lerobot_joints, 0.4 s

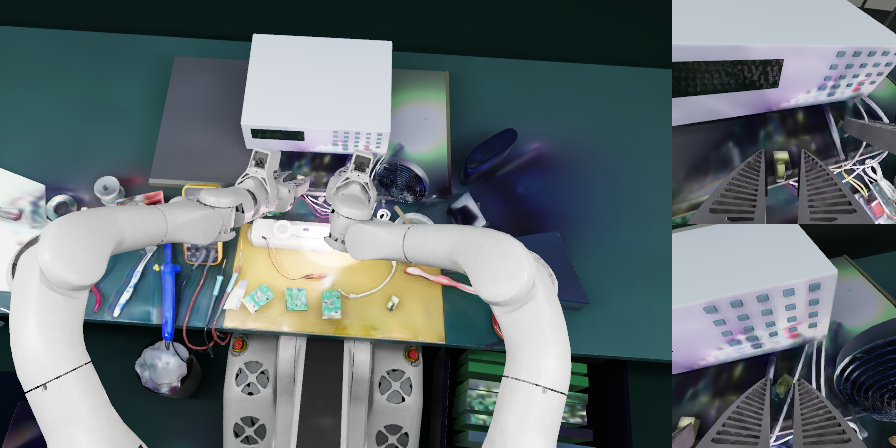R joints 17 -14 -134 -91 156 23 -45, 711 -48 121, 69 -4 -72, -18 -98 -12, 24. L joints -28 29 151 -96 -139 -7 9, 691 81 120, 60 -34 -72, -32 -93 18, 38. Camera 58 -17 1316, 40 0 -92, 5 -100 2
{"right_j1.pos": 17.2, "right_j2.pos": -14.2, "right_j3.pos": -134.1, "right_j4.pos": -91.0, "right_j5.pos": 155.8, "right_j6.pos": 22.6, "right_j7.pos": -45.1, "right_grip.pos": 20, "left_j1.pos": -27.6, "left_j2.pos": 28.8, "left_j3.pos": 151.3, "left_j4.pos": -95.7, "left_j5.pos": -139.1, "left_j6.pos": -6.7, "left_j7.pos": 9.0, "left_grip.pos": 31}

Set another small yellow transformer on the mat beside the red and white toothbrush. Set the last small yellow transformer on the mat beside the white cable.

{"right_j1.pos": 15.7, "right_j2.pos": -13.3, "right_j3.pos": -134.1, "right_j4.pos": -88.1, "right_j5.pos": 155.8, "right_j6.pos": 21.5, "right_j7.pos": -44.2, "right_grip.pos": 20, "left_j1.pos": -26.4, "left_j2.pos": 28.4, "left_j3.pos": 151.1, "left_j4.pos": -94.8, "left_j5.pos": -139.1, "left_j6.pos": -7.3, "left_j7.pos": 8.8, "left_grip.pos": 32}
